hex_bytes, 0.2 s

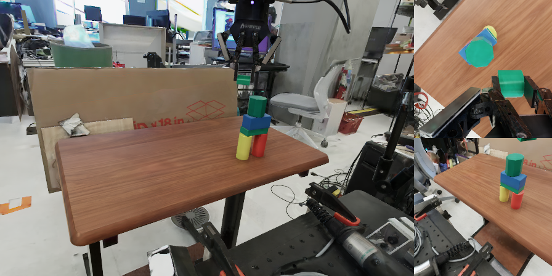R 93 90 574, 3 100 0, -98 3 19, 29. Camera 273, 4 40 92, 100 -9 0

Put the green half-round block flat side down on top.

88B749818800800800FEC
